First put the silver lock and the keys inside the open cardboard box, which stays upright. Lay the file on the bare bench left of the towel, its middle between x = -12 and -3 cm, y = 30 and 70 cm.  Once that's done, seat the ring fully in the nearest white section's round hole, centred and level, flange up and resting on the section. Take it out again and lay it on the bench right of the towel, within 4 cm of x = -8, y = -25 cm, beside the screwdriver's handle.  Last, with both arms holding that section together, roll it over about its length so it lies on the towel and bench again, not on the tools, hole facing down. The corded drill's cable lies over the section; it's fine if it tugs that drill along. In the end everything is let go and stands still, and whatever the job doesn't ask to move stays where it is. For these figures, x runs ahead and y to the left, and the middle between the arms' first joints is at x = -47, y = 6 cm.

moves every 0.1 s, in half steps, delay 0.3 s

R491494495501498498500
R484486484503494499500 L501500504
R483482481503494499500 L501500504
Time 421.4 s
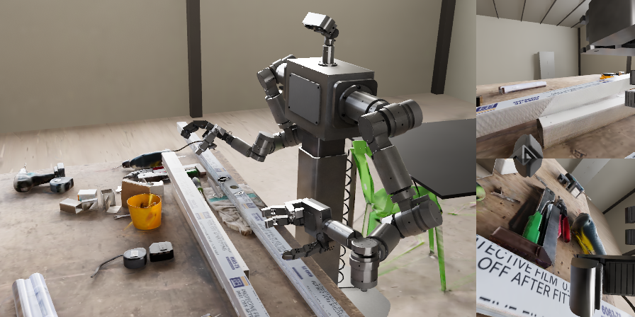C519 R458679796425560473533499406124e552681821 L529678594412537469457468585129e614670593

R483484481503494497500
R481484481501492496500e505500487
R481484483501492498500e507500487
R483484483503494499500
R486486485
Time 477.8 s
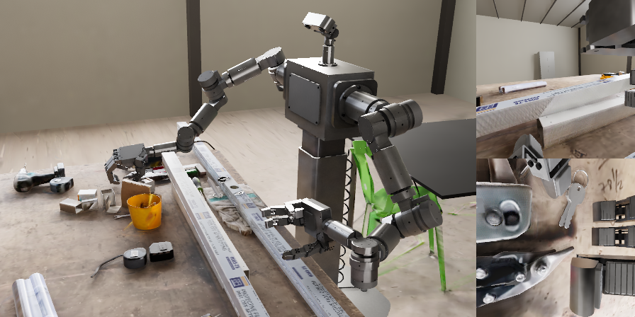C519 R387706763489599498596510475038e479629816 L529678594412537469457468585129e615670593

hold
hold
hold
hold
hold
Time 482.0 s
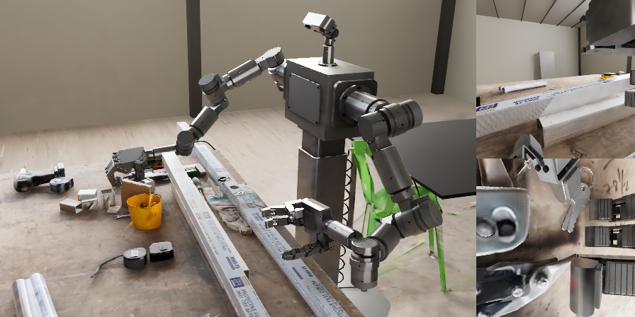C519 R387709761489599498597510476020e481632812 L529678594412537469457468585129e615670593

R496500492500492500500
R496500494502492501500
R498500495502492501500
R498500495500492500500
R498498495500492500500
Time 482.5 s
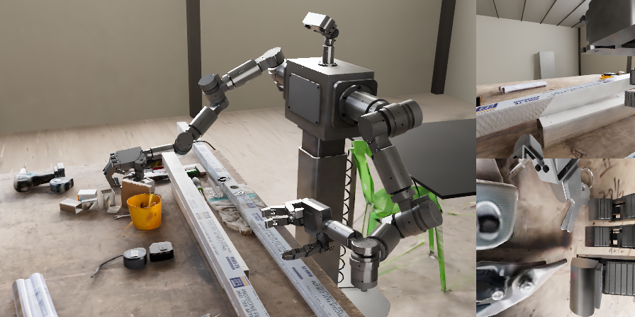C519 R385709760490599497598510485020e481632812 L529678594412537469457468585129e615670593

R497500497
R497500497500496500500
R498500495500494500500
R499500497502494501500
R499498497502494501500
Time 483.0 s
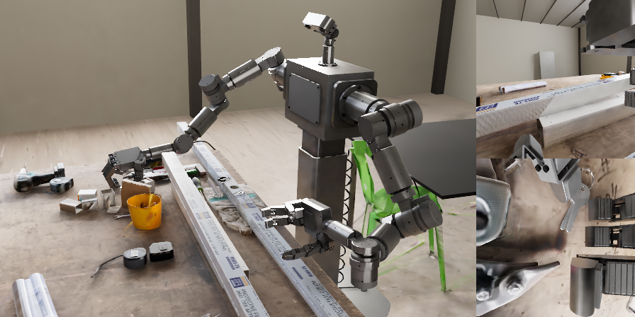C519 R385709759490599496599510492019e481632811 L529678594412537469457468585129e615670593

R498500495500494500500
R498500495500494500500
R498500495502494501500
R497500497502494501500
R497498497
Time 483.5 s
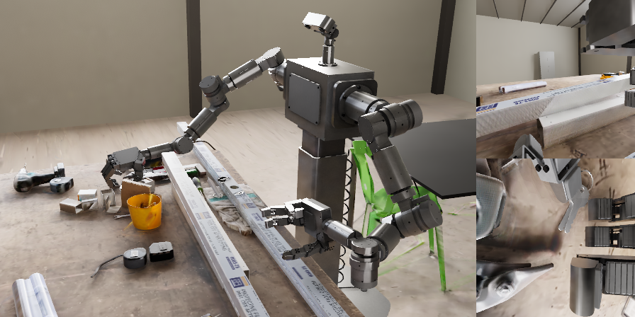C519 R384709757490599496599510497019e481633810 L529678594412537469457468585129e615670593

hold
hold
hold
hold
R500500500500498500515
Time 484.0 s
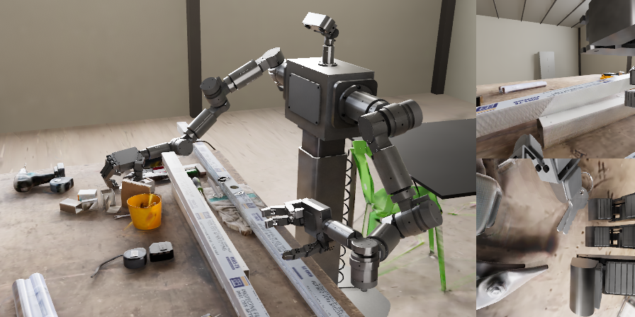C519 R384709757490599496600510500019e482634808 L529678594412537469457468585129e615670593

R500500500500498500515
R500500500500500500507
hold
hold
hold
R500490500500500500511
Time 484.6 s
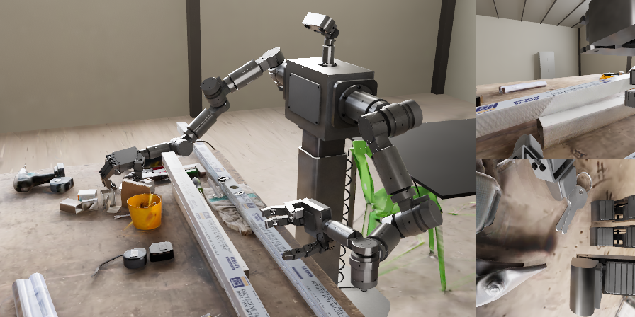C519 R384708757490599496599510501030e482634808 L529678594412537469457468585129e615670593

R497476501500500500511
R497472501498500499508
R497470503
R497478501
R500478500498500499513
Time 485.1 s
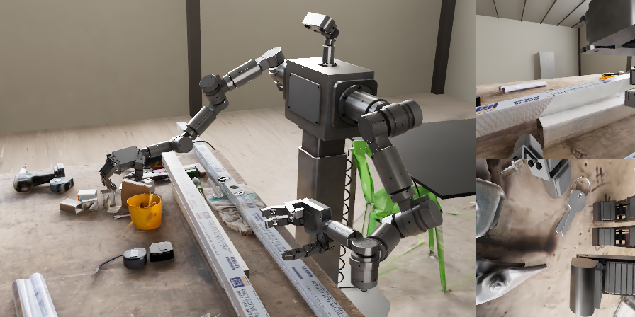C519 R385707756491600497600509502039e480631811 L529678594412537469457468585129e615670593

R503474499500498500513
R500470500500498500506
R503470499499498497500
R503474499
R510480495501494498522
